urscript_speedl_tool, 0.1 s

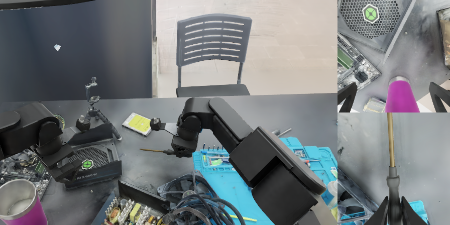R 59 704 545, -16 99 1, 19 2 98, 17. L -250 627 428, 1 100 1, 71 0 -70, 99. Camera 761, 3 70 71, 100 -4 0

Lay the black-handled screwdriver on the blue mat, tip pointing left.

speedl(in_tool([-0.280, 0.014, -0.064, 0.11, -0.07, -0.38]), a=5) # right
rq_move(255) # right
speedl(in_tool([0.000, 0.000, 0.000, 0.00, 0.00, 0.00]), a=5) # left
rq_move(3) # left
